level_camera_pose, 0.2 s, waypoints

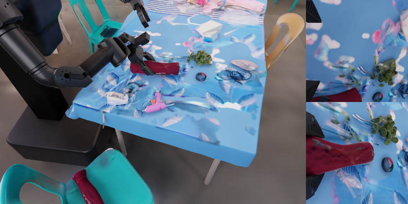R -12 787 908, 62 77 12, -4 19 -98, 71. L -38 675 1148, 43 87 -24, -5 -24 -97, 108. Camera 817, -2 76 64, 100 2 0
R497697477562577512496519402071 L491669537543587476495476403108

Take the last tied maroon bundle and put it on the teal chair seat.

R497694477562577512495519402030
